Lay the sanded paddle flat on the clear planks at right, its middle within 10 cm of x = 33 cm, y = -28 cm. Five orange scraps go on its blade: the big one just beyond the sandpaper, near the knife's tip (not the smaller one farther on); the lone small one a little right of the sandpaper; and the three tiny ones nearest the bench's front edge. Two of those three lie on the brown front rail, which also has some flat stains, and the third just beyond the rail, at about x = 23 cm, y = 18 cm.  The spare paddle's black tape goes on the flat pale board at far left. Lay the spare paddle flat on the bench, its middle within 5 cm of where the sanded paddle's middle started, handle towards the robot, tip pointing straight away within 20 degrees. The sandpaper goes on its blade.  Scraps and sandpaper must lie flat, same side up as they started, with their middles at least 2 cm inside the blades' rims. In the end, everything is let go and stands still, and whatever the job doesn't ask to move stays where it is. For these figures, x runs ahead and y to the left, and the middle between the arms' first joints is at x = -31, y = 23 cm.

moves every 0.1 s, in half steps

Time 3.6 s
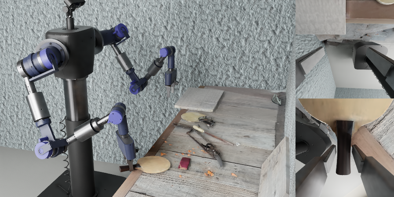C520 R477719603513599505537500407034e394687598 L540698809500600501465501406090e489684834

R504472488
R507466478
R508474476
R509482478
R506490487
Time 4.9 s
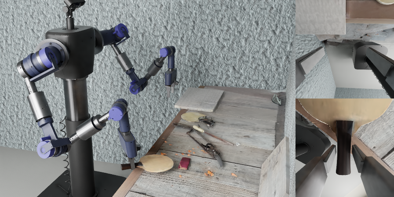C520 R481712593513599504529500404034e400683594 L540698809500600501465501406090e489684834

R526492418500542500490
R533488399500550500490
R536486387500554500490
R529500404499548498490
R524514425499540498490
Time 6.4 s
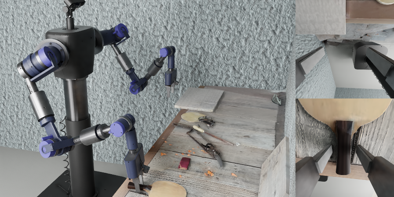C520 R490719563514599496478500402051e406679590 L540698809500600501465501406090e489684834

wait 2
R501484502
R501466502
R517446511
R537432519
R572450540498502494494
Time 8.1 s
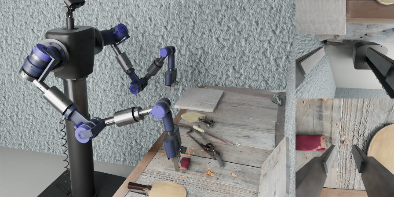C520 R534711590522597494473500404035e437666609 L540698809500600501465501406090e489684834

R501506502
R500500500
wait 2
R501504497498520501500
R503506497498540501500
R506506498500558500500
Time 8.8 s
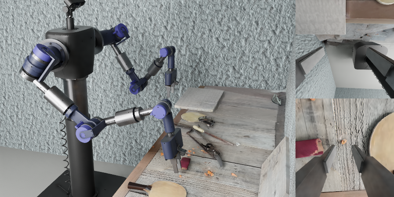C520 R534713589520597489452500412035e438665611 L540698809500600501465501406090e489684834

R508508497500572500500
R509508497500574500500
R509506497499574498500
R508506497500574500495
R506506498500574500495
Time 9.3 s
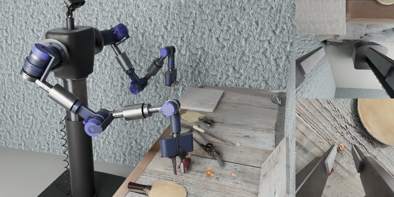C520 R535716587508597479406500467031e445659618 L540698809500600501465501406090e489684834

R506514498500550500500
R506524500500524500500
R504520499500512500500
R502514499
R502510499500500500495
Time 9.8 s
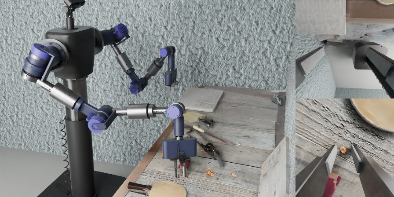C520 R537720587504597478401500484029e448655619 L540698809500600501465501406090e489684834

R500508500500500500495
R500506500500500500495
R500504500500500500495
R499502498500500500495
R499500498500500500495
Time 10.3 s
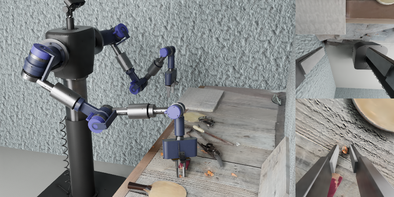C520 R537720587504597478401501484021e449655619 L540698809500600501465501406090e489684834

R500500500500500500495
R500502500500500500495
R498500501500500500495
R498498501500500500495
R500500500500500500495
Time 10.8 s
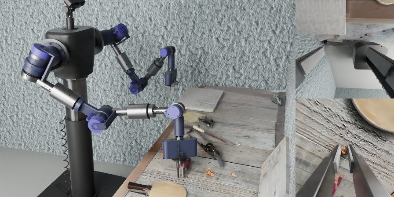C520 R537720587505597478401501484014e448655619 L540698809500600501465501406090e489684834

R500500500500500500495
R500500500500500500495
R500500500500500500495
R497490499500500500495
R499482498500500500507
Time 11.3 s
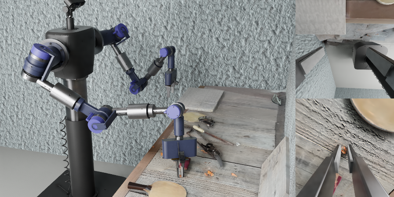C520 R537720587504597478401501485013e448655619 L540698809500600501465501406090e489684834

R494476489
R491470482
R491476480
R491484482
R496492489
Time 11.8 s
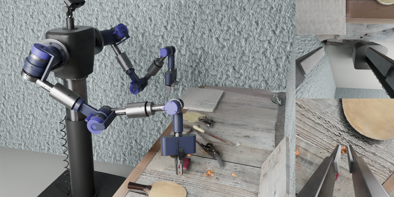C520 R535714583504597478401501484013e448655617 L540698809500600501465501406090e489684834

R499498496
hold
hold
R493498486
R485498471
R471498444
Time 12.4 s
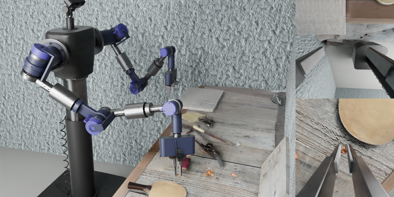C520 R533713579504597478401501484013e446656615 L540698809500600501465501406090e489684834

R463496426
R453496404
R447496394
R447496394
R451496401
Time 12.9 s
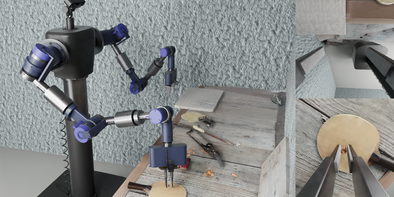C520 R520712554504597478401501484013e440660602 L540698809500600501465501406090e489684834

R464510430
R478524457
R491524482
R496520495
R499512498
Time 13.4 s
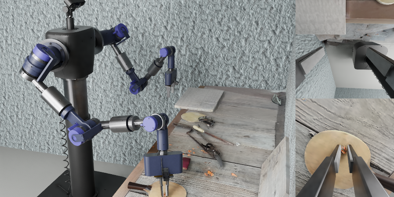C520 R516716546504597477401501484013e436662597 L540698809500600501465501406090e489684834

R500508500
R500504500500500500514
R500502500500500500511
hold
hold
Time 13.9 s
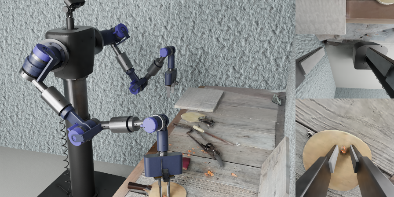C520 R516717546504597477401501484024e436662597 L540698809500600501465501406090e489684834

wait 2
R500482500
R503462501
R523452523495486498500
R548444544492472495500
R574464569490456489511
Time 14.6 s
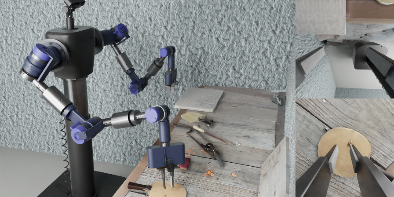C520 R523707552510596475405502470028e438661600 L540698809500600501465501406090e489684834

R592484584486446486511
R595494593484442486511
R595496593485442488507
R595496593487444488509
R595494593486444486507
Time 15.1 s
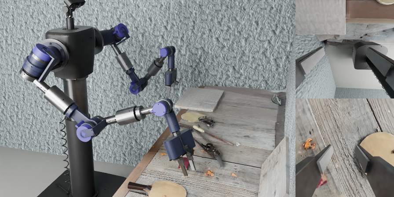C520 R548705575536590474434505425049e439664609 L540698809500600501465501406090e489684834

R595494593486444486510
R593496592486444486508
R577512576488454490507
R560528561490464491500
R533532533496482495500
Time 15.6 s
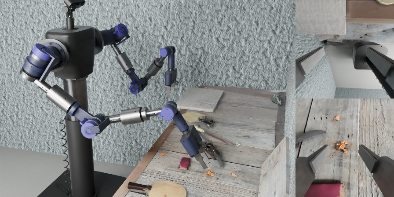C520 R568709595554583484471500404062e441663614 L540698809500600501465501406090e489684834

R510532509
R501518502
R500504500
hold
hold
R516506496500502500500
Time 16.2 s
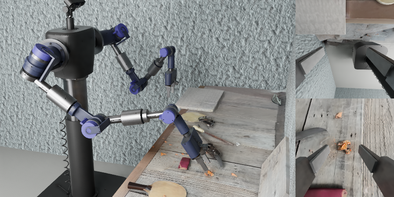C520 R569712595554583484472500404062e441663614 L540698809500600501465501406090e489684834

R532514488500506500500
R531522491500506500495
R523528494500504500495
R512524498
R504512499
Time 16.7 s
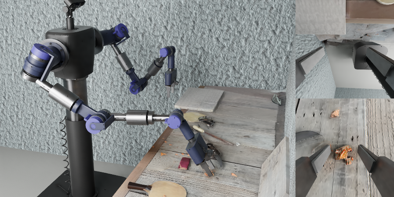C520 R575718593553583482468500405058e446658615 L540698809500600501465501406090e489684834

R500510500500500500495
R500508500500500500495
R500506500500500500495
R500504500500500500495
R500502500500500500495
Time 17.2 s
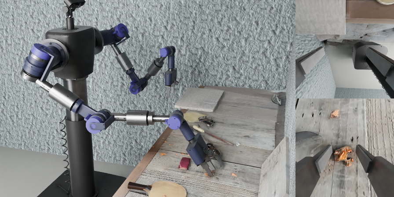C520 R575719593553583482468500405050e446658615 L540698809500600501465501406090e489684834

R501500502500500500495
R501500502500500500495
R500500500500500500495
R500500500500500500495
R500500500500500500495
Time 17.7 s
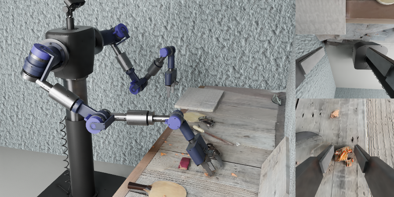C520 R575719593553583482468500405043e446658615 L540698809500600501465501406090e489684834

R500500500500500500495
R500500500500500500495
R500492500500500500495
R497482499500500500507
R491474493
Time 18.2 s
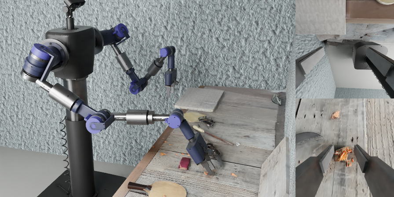C520 R575717593553583482468500405043e446658615 L540698809500600501465501406090e489684834

R484470486
R483478483
R484486485
R490494491
R497498497
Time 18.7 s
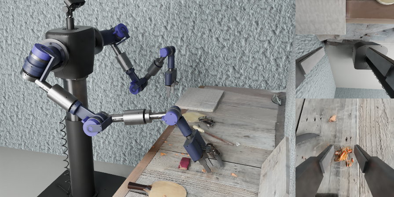C520 R572712591553583482468500405043e443661613 L540698809500600501465501406090e489684834

hold
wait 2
R487500488
R477500478
R457500458
R442498445
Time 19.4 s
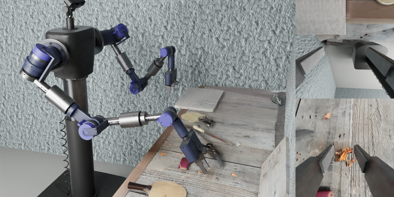C520 R565712585554583483468500405043e438665609 L540698809500600501465501406090e489684834

R422500426
R411498418
R407500413
R407500414
R413500419
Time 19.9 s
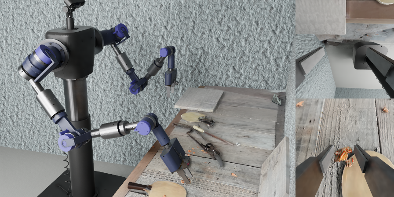C520 R542711564553583482468500405043e421674597 L540698809500600501465501406090e489684834

R419500423
R442514446
R464528464
R484526485
R494520496
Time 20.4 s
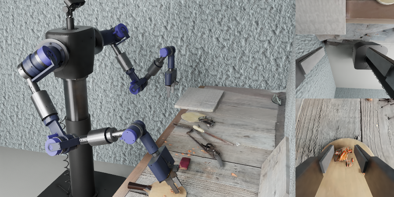C520 R532714553553583482468500405043e411678591 L540698809500600501465501406090e489684834

R500510500
R500506500
R500504500500500500514
R500502500500500500511
hold
